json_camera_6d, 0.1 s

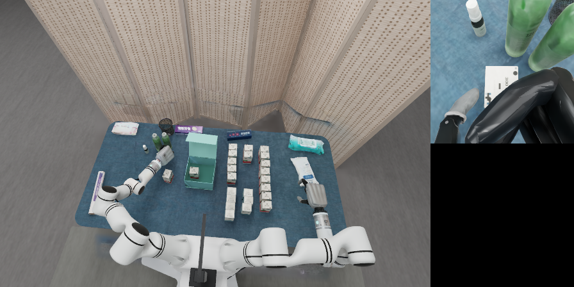R 401 226 1091, -55 2 83, 6 -100 7, 56, tips -23 90 129, -32 141 135, -30 88 80, -45 93 66, -61 88 57. L -315 74 1380, -36 7 93, 75 -58 33, 59, tips -4 81 135, 11 136 145, 18 90 83, 33 90 74, 51 91 69. Camera 1317, 0 -51 -86
{"right": {"position": [0.401, 0.226, 1.091], "rotation": [-0.832, -0.089, -0.548, 0.063, -0.996, 0.066], "gripper": 0.056, "thumb": [-0.023, 0.090, 0.129], "index": [-0.032, 0.141, 0.135], "middle": [-0.030, 0.088, 0.080], "ring": [-0.045, 0.093, 0.066], "little": [-0.061, 0.088, 0.057]}, "left": {"position": [-0.315, 0.074, 1.380], "rotation": [-0.560, -0.814, -0.154, 0.747, -0.576, 0.332], "gripper": 0.059, "thumb": [-0.004, 0.081, 0.135], "index": [0.011, 0.136, 0.145], "middle": [0.018, 0.090, 0.083], "ring": [0.033, 0.090, 0.074], "little": [0.051, 0.091, 0.069]}}

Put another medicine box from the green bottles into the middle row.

{"right": {"position": [0.401, 0.226, 1.091], "rotation": [-0.830, -0.090, -0.550, 0.064, -0.996, 0.066], "gripper": 0.056, "thumb": [-0.023, 0.090, 0.129], "index": [-0.032, 0.141, 0.135], "middle": [-0.030, 0.088, 0.080], "ring": [-0.045, 0.093, 0.066], "little": [-0.061, 0.088, 0.057]}, "left": {"position": [-0.313, 0.080, 1.390], "rotation": [-0.554, -0.819, -0.153, 0.751, -0.570, 0.333], "gripper": 0.066, "thumb": [-0.004, 0.081, 0.135], "index": [0.011, 0.136, 0.145], "middle": [0.018, 0.090, 0.083], "ring": [0.033, 0.090, 0.074], "little": [0.051, 0.091, 0.069]}}
